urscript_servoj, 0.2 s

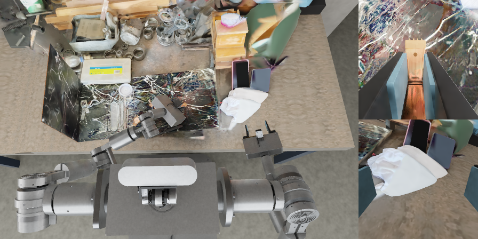R joints 59 -85 72 118 -46 -25 -153, 312 -409 137, 93 1 -37, 13 -95 29, 82. L joints -107 -110 154 -83 5 66 -17, 434 -55 90, 43 -53 -74, -78 -62 -1, 14. Camera -8 -44 1207, 32 0 -95, -2 -100 0
servoj([1.0254, -1.4763, 1.2621, 2.0610, -0.8016, -0.4392, -2.6717]) # right
rq_move(0) # right
servoj([-1.8674, -1.9210, 2.6928, -1.4405, 0.0890, 1.1605, -0.2948]) # left
rq_move(212) # left

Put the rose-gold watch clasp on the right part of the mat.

servoj([-1.9061, -1.9318, 2.6926, -1.3249, 0.0140, 1.0557, -0.2337]) # left
rq_move(255) # left
